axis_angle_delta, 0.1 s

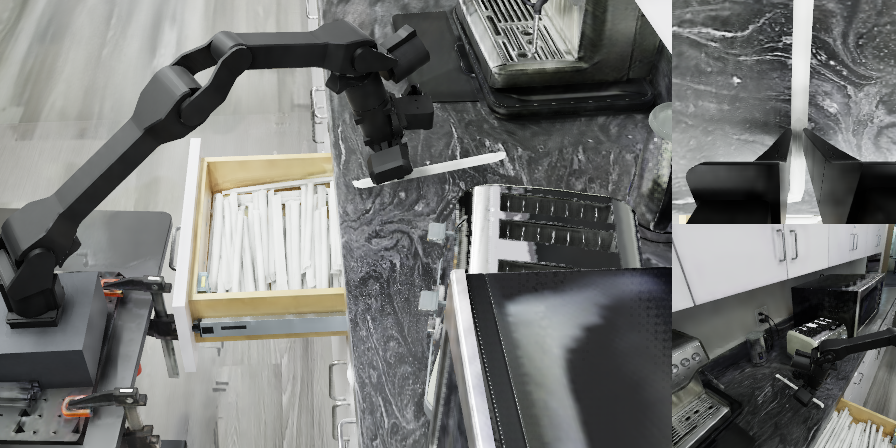R 513 245 39, 35 -1 -94, 1 -100 2, 8. Camera 355 -771 864, 4 74 -68, 100 -6 0

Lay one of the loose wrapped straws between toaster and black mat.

position: 0.0 0.0 -0.1; gripper: 0.7
